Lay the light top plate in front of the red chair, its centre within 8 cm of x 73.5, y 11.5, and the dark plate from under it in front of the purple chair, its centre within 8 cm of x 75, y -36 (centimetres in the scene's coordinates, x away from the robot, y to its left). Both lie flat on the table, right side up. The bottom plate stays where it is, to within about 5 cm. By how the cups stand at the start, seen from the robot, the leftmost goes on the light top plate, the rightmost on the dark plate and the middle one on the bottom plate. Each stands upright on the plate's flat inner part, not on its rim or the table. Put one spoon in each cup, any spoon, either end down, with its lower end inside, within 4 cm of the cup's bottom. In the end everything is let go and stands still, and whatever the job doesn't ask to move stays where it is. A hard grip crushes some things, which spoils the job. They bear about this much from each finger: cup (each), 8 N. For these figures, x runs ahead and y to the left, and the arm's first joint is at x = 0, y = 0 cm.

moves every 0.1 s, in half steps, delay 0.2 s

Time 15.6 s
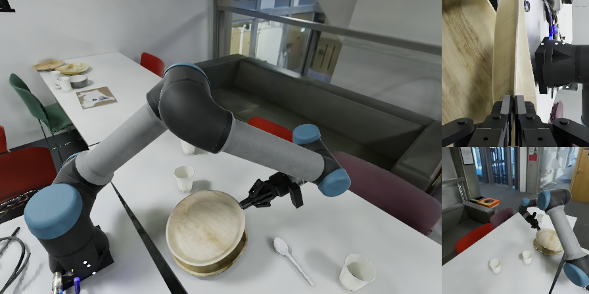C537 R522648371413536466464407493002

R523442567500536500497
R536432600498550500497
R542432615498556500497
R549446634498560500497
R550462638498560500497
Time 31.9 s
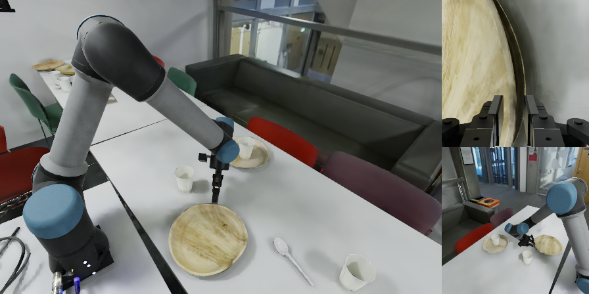C537 R500671393489570429504571570017

R497508494498500502483
R497508494498500502484
R499506494498500502493
R497506494498500502493
R497504496500500500493
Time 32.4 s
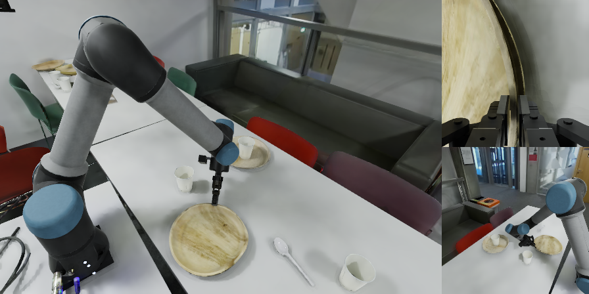C537 R500672392489570429504572570007

hold
hold
hold
hold
R502498500494500501493
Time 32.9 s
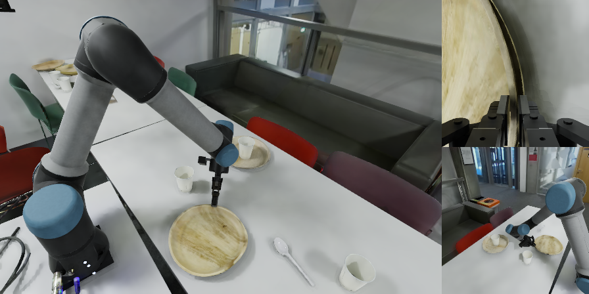C537 R500673391489569429504572569007

R502494500486500502493
R502484500474500502493
R500474500466498503493
R500454500462498504493
R500440500464498504493
R502432500474498502493
